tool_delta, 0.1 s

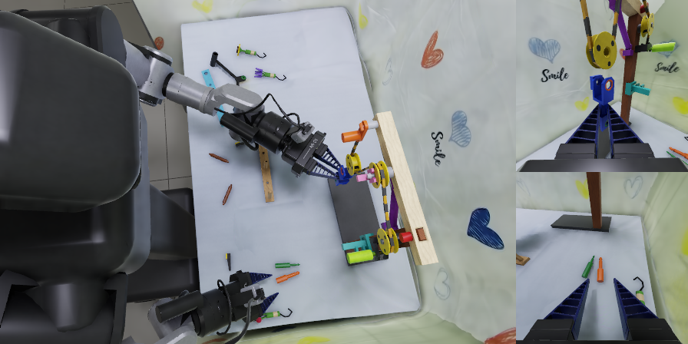R 35 926 -54, 81 50 30, 35 0 -94, 47. L 195 747 205, 81 -10 -57, -58 0 -82, 16. Camera 970, 0 96 27, 100 0 0

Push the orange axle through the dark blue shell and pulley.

R500500500500500500499 L500500500500500500484
